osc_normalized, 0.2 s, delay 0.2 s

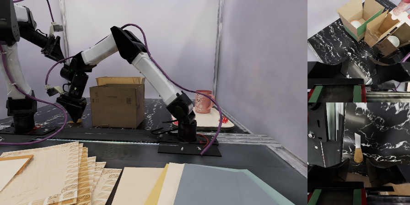R 136 178 27, -11 36 -92, 97 25 -1, 57. L 266 308 285, 67 -57 -48, -65 -76 1, 61. Camera -557 -257 250, 97 12 -20, 12 -99 0

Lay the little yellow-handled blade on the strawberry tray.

[-0.004, -0.014, -0.029, -0.017, 0.004, 0.001, -0.20, 0.000, 0.000, 0.000, 0.000, 0.000, 0.000, -0.41]
